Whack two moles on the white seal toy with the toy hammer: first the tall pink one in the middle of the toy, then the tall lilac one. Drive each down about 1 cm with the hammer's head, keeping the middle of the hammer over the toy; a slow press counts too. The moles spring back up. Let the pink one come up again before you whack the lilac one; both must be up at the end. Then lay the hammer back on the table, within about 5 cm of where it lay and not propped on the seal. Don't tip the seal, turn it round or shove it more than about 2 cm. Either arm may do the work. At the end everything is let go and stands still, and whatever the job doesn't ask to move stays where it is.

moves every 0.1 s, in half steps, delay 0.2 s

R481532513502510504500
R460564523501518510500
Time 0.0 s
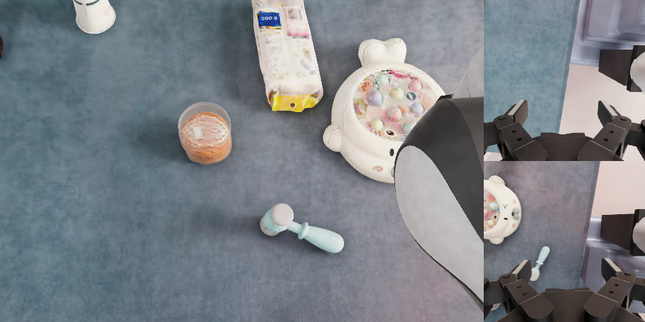C565 R553644305502600497519497402085e572557191 L429644286500600497517497401085e449557172

R435614538501532516500
R417656545499540520500
R409684548497546522500
R409698548495548522500
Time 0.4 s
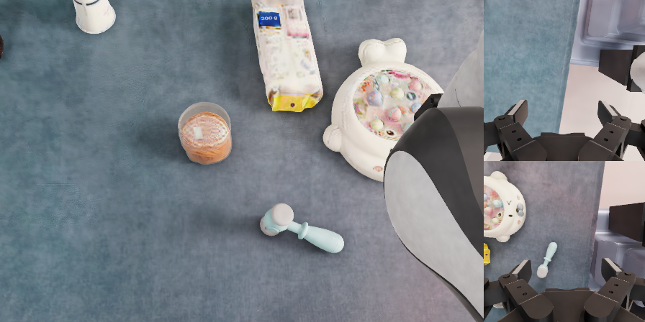C565 R548650309496600502510502401085e571556195 L429644286500600497517497401085e449557172

R415698544495548522500
R423696541495548522500
R438672534495542518500
R452650527495534514500
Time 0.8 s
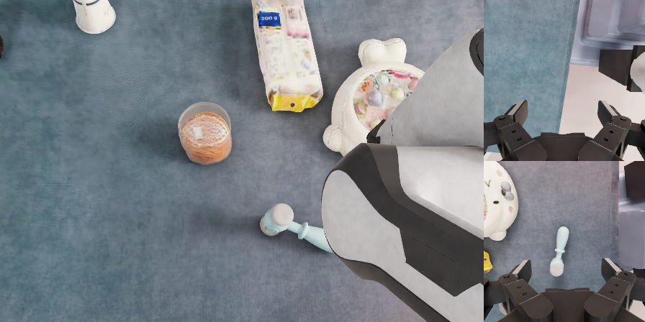C565 R536675316484599505487503401085e567550216 L429644286500600497517497401085e449557172

R471600520495520508500
R485556519498510504500
R493522518
R495504516
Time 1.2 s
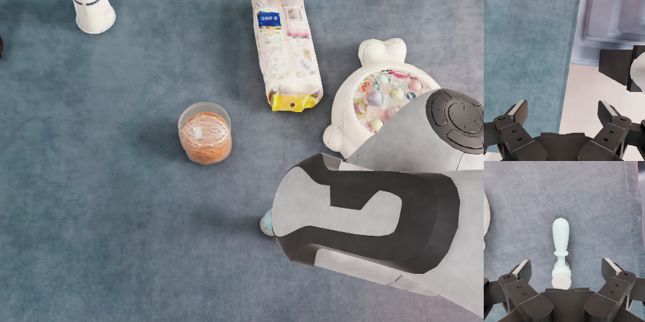C565 R529696318478597506471500404085e561551239 L429644286500600497517497401085e449557172

R497500510
R498504504
R500506502
R500506500
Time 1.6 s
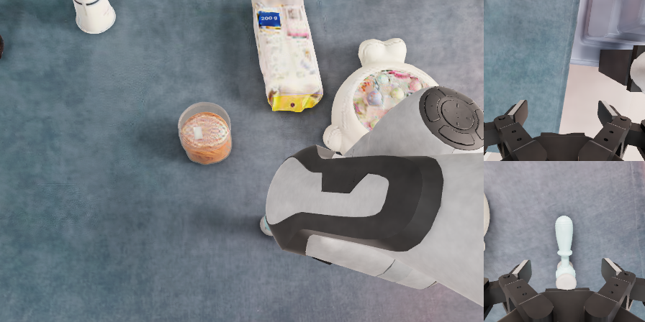C565 R528697320477597507469500405085e559552243 L429644286500600497517497401085e449557172

R500506500
R500506500
R500506500
R500506500
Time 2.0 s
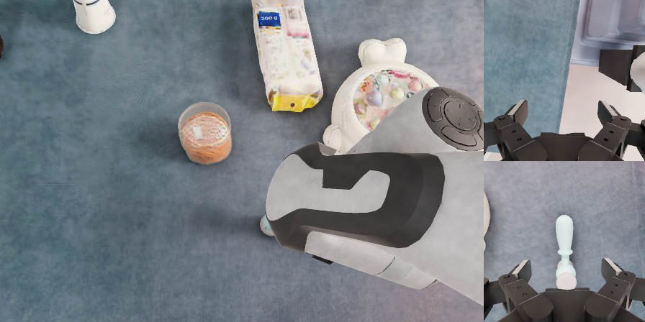C565 R528697320477597507469500405085e559552243 L429644286500600497517497401085e449557172

R500504500
hold
hold
hold
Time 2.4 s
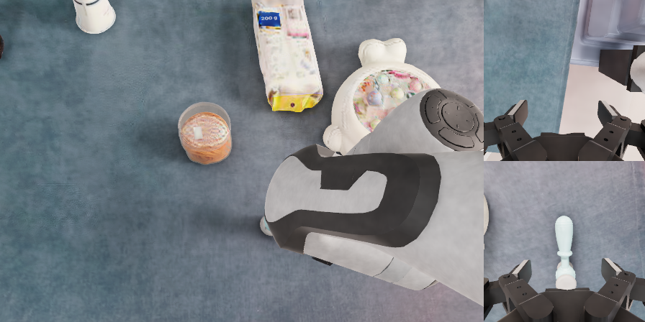C565 R528697320477597507469500405085e559552243 L429644286500600497517497401085e449557172

hold
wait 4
R494532502500498500468
R488562505500498500468
R484590507500498498470
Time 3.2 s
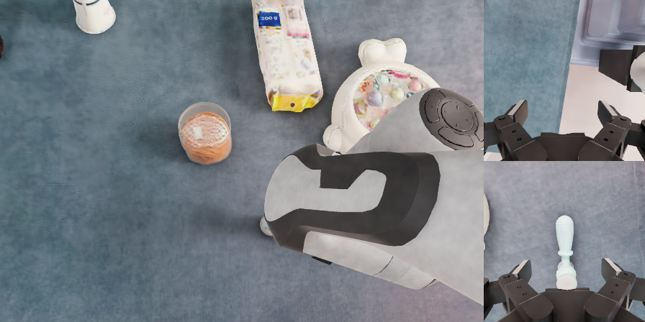C565 R528697320477597507469500405084e558552244 L429644286500600497517497401085e449557172

R479608509498498496485
R477600511
R479586513
R485552515
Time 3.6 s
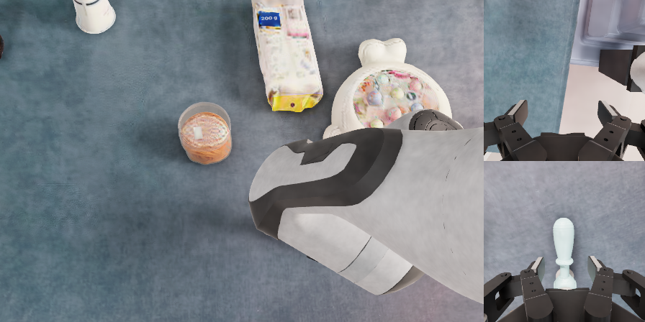C565 R527707320477597508470500405053e554556253 L429644286500600497517497401085e449557172

R491524515
R495502514
R497490512
R497488508
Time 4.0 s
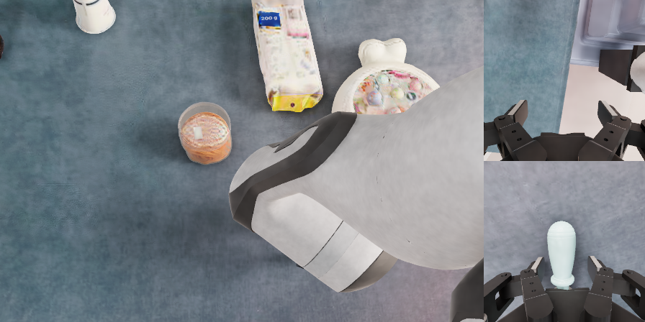C565 R525717321479598506471499404053e549561264 L429644286500600497517497401085e449557172

R498488504
R498490502
R500490502
R500492500
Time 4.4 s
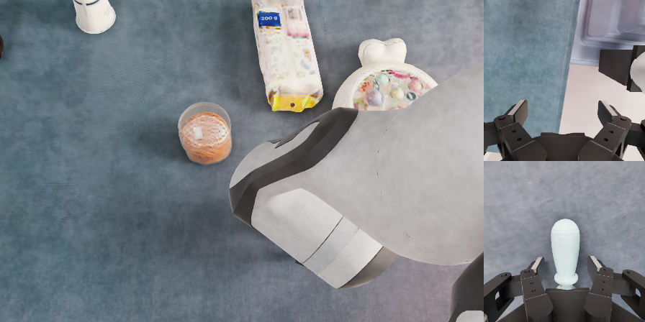C565 R524717322478597506470499405053e549562265 L429644286500600497517497401085e449557172

R500492500
R500492498
R500494498
R500496496
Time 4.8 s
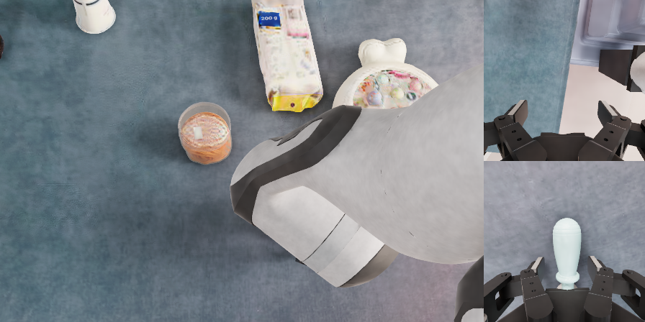C565 R524717322478597507470500405053e550562265 L429644286500600497517497401085e449557172

R500498494
R501500492
R501500492
R501500492
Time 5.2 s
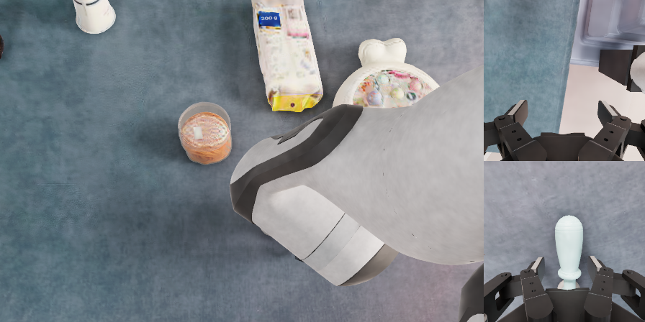C565 R524716323478597507470500405053e550561264 L429644286500600497517497401085e449557172

R500500494
hold
hold
hold
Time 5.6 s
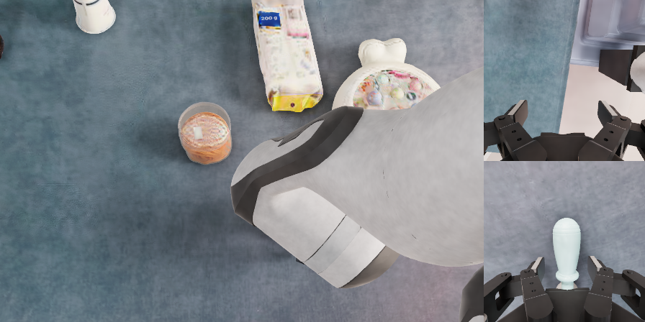C565 R525716322478597507470500405053e550561264 L429644286500600497517497401085e449557172

hold
R498500500500500500460
R498502500500500500460
R498502500500500500460
R498500500500500500463
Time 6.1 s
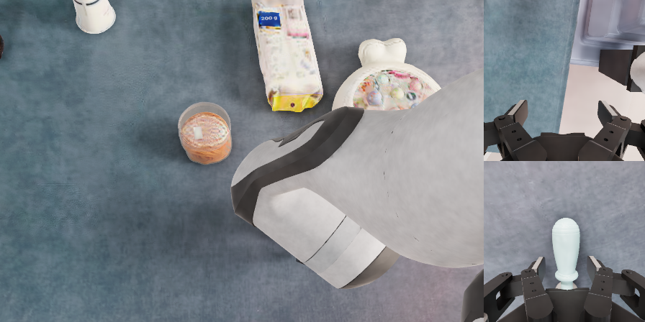C565 R525716322478597507470500405044e550561264 L429644286500600497517497401085e449557172

R500500500500500500475
R500500500500500500475
R500500500500500500475
R500498500
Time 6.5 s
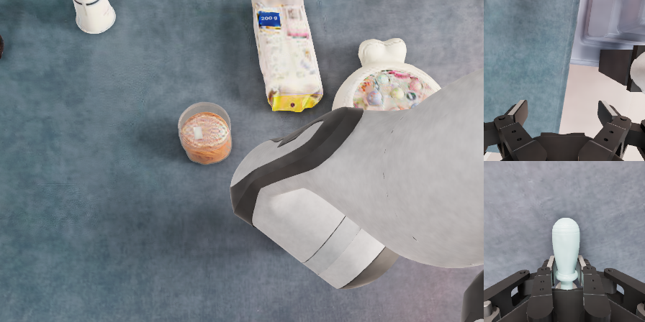C565 R524716322478597507470500404025e550560263 L429644286500600497517497401085e449557172

R500472500
R502444502
R508400507498500498490
R515364509498502494490
R544350527497502490490
R569352543497504486490
R603390571497504482490
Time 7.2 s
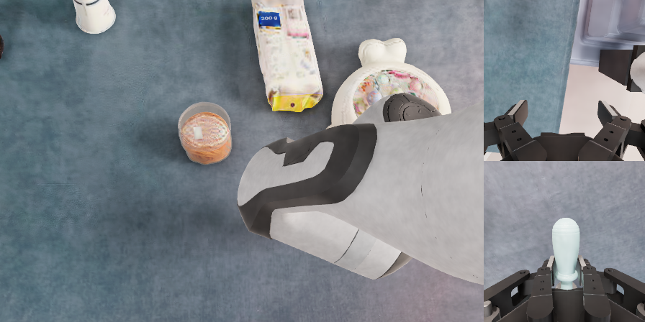C565 R524704324479598505472499404025e554556254 L429644286500600497517497401085e449557172

R628430595495504480490
R641472616495504478490
R644502630492504473490
R643522638492502471490
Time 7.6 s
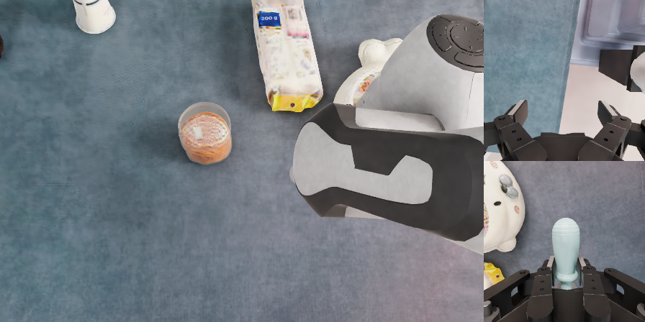C565 R536686332484599504472500404025e563551241 L429644286500600497517497401085e449557172

R641538644490502471490
R633548639490500473490
R627552633491500477490
R609548612493496482490
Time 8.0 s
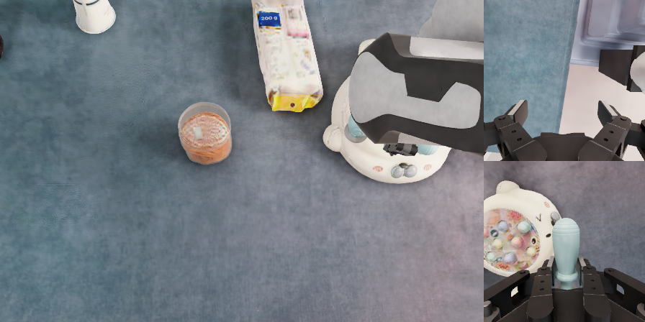C565 R555683348493600503469501405025e564553250 L429644286500600497517497401085e449557172

R594544592495496486490
R566534565495496488490
R545524543497496490490
R530518528497496490490
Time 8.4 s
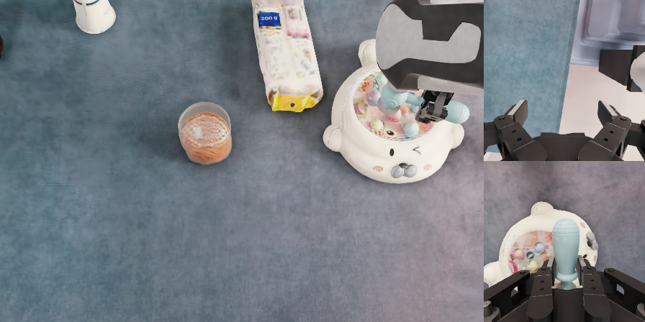C565 R568688361498600501468500405025e563559263 L429644286500600497517497401085e449557172

R527514520497496492490
R525514516497496492490
R525514516499496492490
R525514516499496492490
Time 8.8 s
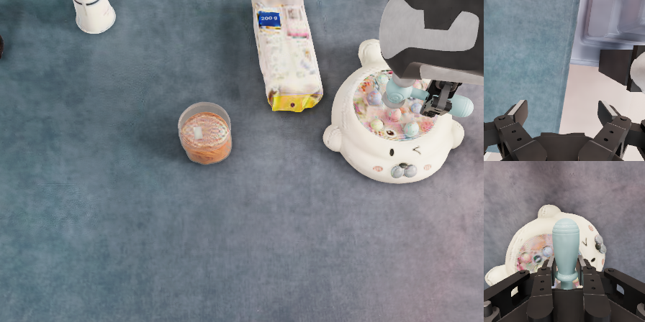C565 R569688364499600500468500405025e563560266 L429644286500600497517497401085e449557172

R521514511498498494490
R513510509
R506504504
hold
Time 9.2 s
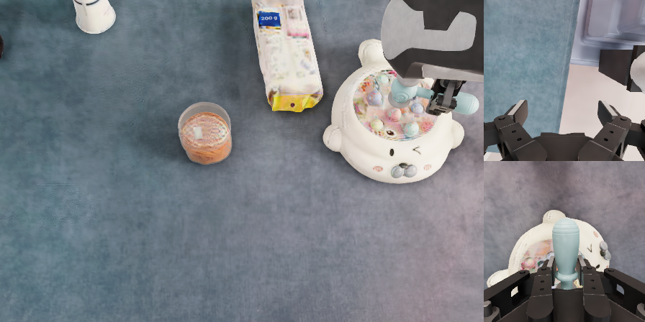C565 R572690365502600499470500404025e563561268 L429644286500600497517497401085e449557172

R496494498
R496494496
R496494496
R496494494
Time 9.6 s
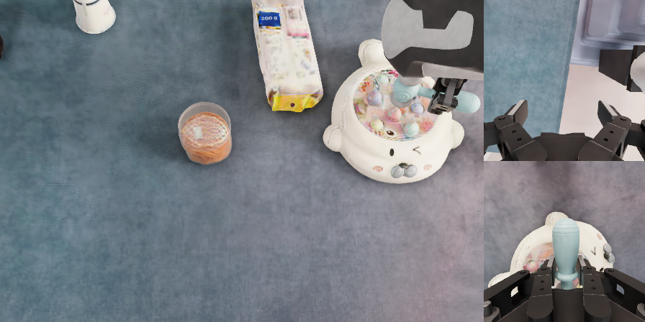C565 R573691366503600499471500404025e563562269 L429644286500600497517497401085e449557172

R496494494
R496494494
R496494496
R496494496
R496510494
R496524494502502498490
R496526494
R498534496
R498538500
R500542504
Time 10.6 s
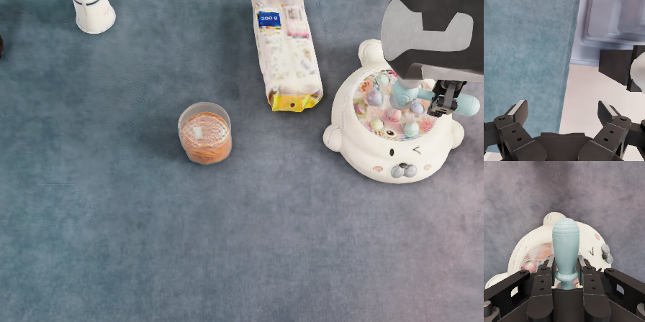C565 R573692365503600498471499404025e563562269 L429644286500600497517497401085e449557172

R500544506
R499544508
R497544510
R497544510
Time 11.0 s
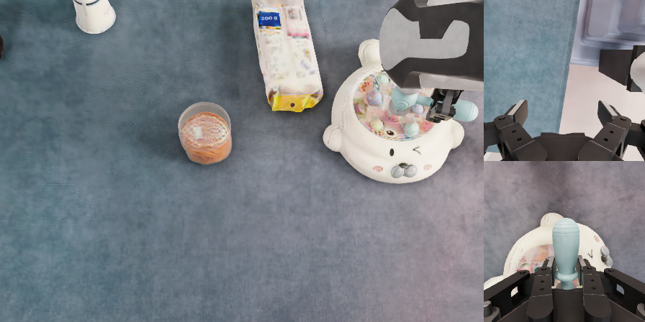C565 R573694364503600498471499404025e563563270 L429644286500600497517497401085e449557172

R497538510
R497532510
R497526510
R497524510
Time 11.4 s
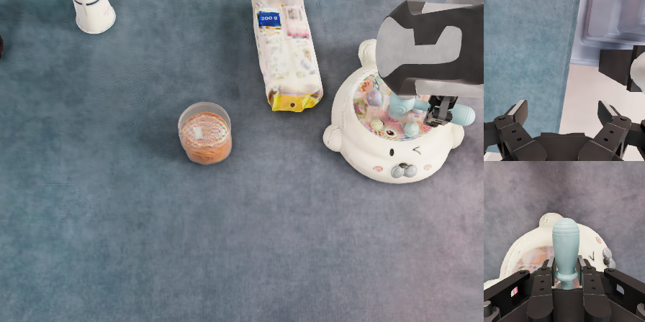C565 R573697364504600498471499404025e562564271 L429644286500600497517497401085e449557172

R499522508
R500518506
R500512504
R500504504
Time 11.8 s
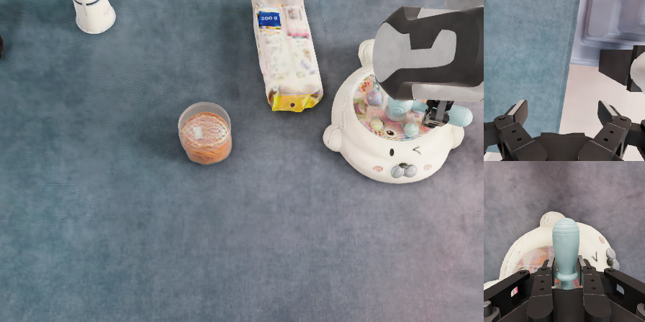C565 R573699365504600499471501404025e562565273 L429644286500600497517497401085e449557172

R500498504
R500498504
R500498504
R500498504
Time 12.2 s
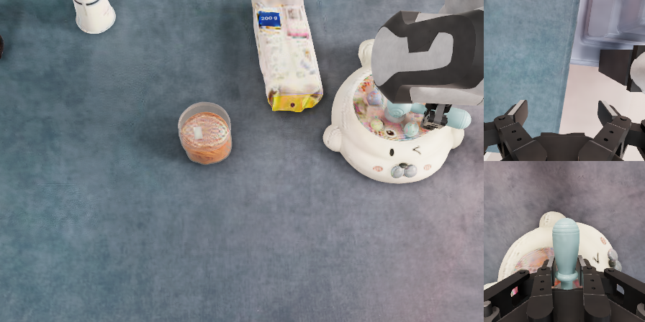C565 R573700365504600499470501405025e562565273 L429644286500600497517497401085e449557172

R500498504
hold
hold
R498476502
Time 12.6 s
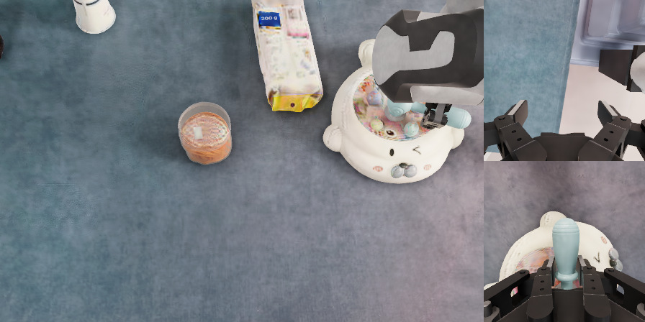C565 R573700365504600500469501405025e562565273 L429644286500600497517497401085e449557172

R498454500
R485446513498498498490
R470444522
R460458527496498496490
R456476527494498494490
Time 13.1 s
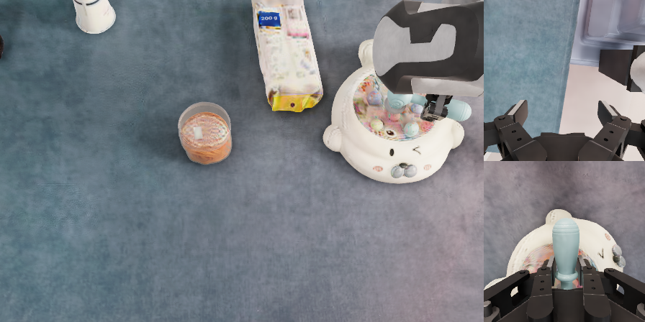C565 R572697368503600501469502405025e562565273 L429644286500600497517497401085e449557172

R464492522495498492490
R483512511495498492490
R498522504495500492490
R508526497495500492490
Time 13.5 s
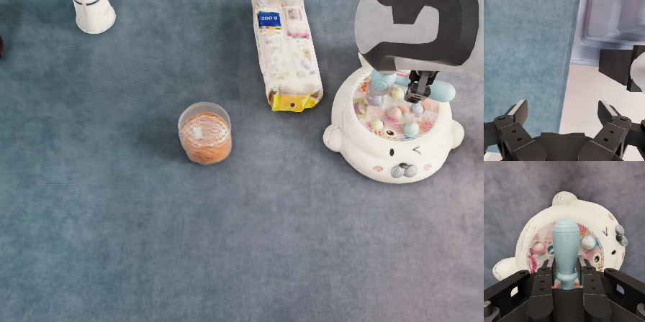C565 R565693373503600501470502405025e560566274 L429644286500600497517497401085e449557172

R512522497497500492490
R510516499498498494490
R510512501498498494490
R508518501498498494490
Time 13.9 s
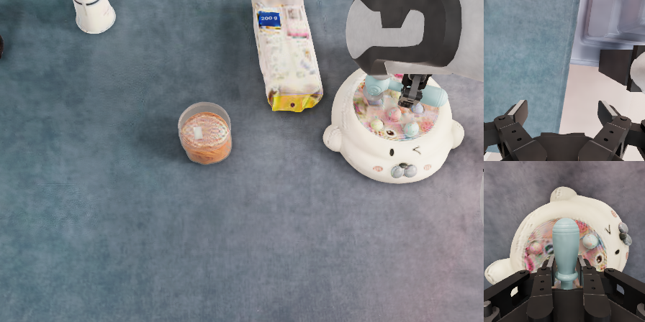C565 R564698373504600499469500405025e559568276 L429644286500600497517497401085e449557172

R508520501498498494490
R508518501500498494490
R508518501500498494490
R508518501500498494490
R508518501500498494490
R508518501500498494490
R508518501500498494490
R508518501500498494490
R508518501500498494490
R508518501500498494490
R508518501500498494490
R508518501500498494490
R508518501500498494490
R508518501500498494490
R508524501500498494490
R508530501500498494490
R508536501500498494490
R508540501500498494490
R506538500500498494490
R504536500498498494490
R502532500498498494490
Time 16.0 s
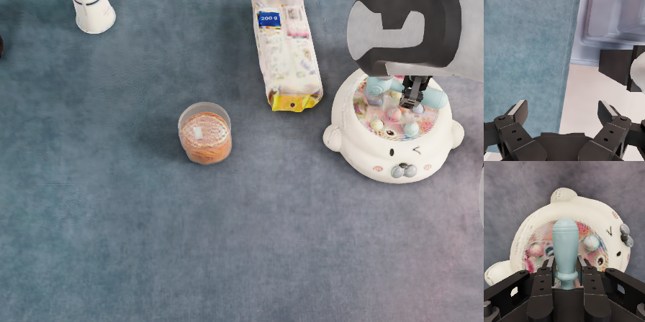C565 R565699373504600499469500405025e559568277 L429644286500600497517497401085e449557172

R500528500498496494490
R498522498498496496490
R498510498498498496479
R502498500500498496487
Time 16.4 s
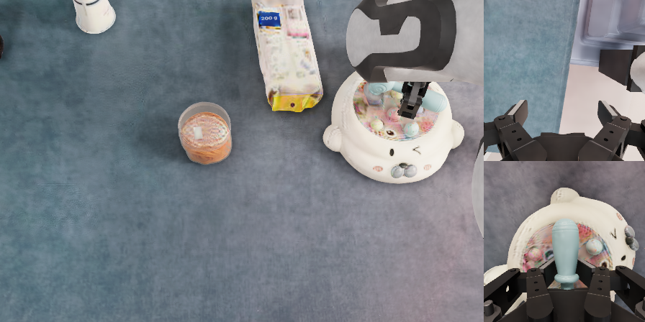C565 R565702373504600499469500405017e559570279 L429644286500600497517497401085e449557172

R506488502
R506486500
R500500500500500500500
R500500500
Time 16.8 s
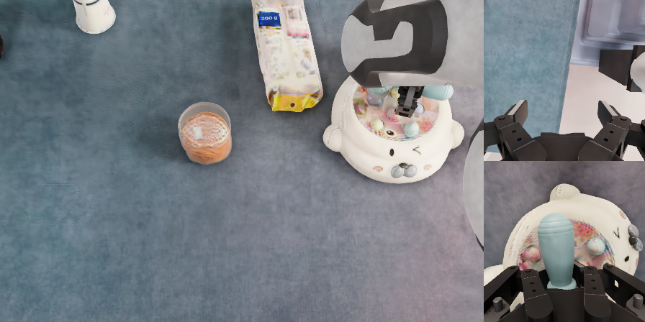C565 R565704374505600499470500405000e559571280 L429644286500600497517497401085e449557172

hold
hold
R500486498
R500472498
R498450496
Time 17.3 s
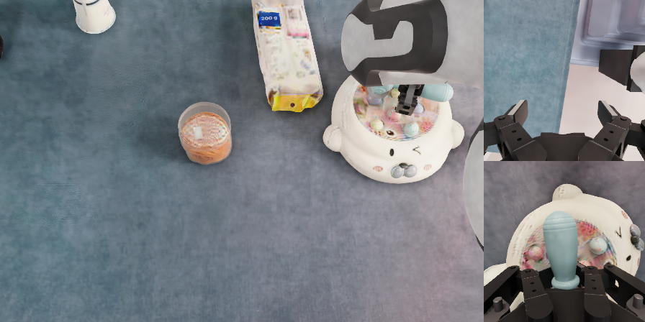C565 R565704374506600499470501405000e559571280 L429644286500600497517497401085e449557172

R499430490
R484416467
R472406444
R448420410
